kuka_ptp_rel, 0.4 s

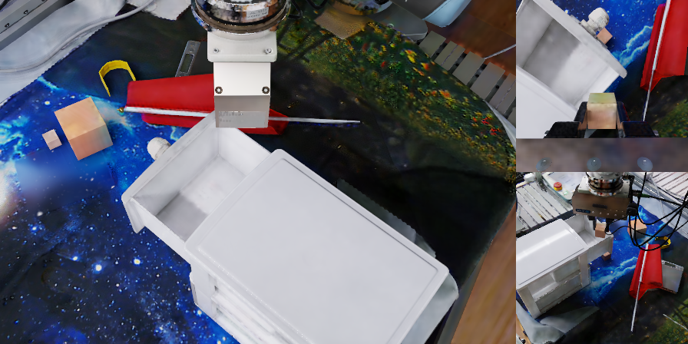R joints -2 -92 88 -86 -90 50, 479 98 248, 0 0 -100, -79 -62 0, 30. Camera 775 327 754, -41 -28 -87, -61 79 4

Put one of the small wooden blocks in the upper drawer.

PTP_REL {A1 0.38, A2 1.80, A3 -0.35, A4 -1.33, A5 0.02, A6 6.78}
GRIP(18.0)
